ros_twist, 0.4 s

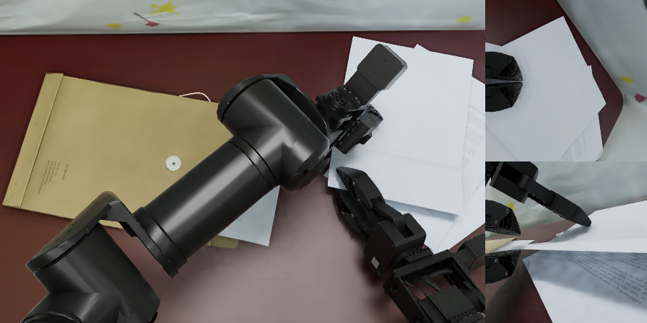R 420 -54 40, 76 53 -37, -46 6 -88, 20. L 548 -100 17, 49 -44 -76, -67 -74 0, 0. Camera 155 68 890, 31 4 -95, 11 -99 0

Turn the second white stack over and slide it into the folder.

right_twist: {linear: {x: -0.012, y: 0.010, z: -0.009}, angular: {x: 0.18, y: -0.11, z: 0.40}}
right_gripper: {position: 0.000}
left_twist: {linear: {x: 0.000, y: 0.000, z: 0.000}, angular: {x: 0.00, y: 0.00, z: 0.00}}
left_gripper: {position: 0.000}
